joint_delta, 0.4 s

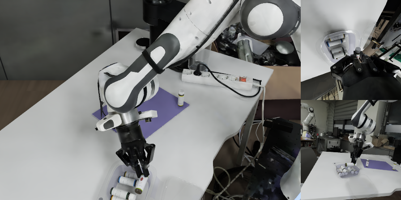R joints -2 34 18 -112 17 117 -95, 453 216 107, -51 30 -81, -86 -21 46, 22. Camera 112 762 962, 38 -66 -65, -87 -50 0

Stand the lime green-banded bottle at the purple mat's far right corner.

R528468451522376488562478
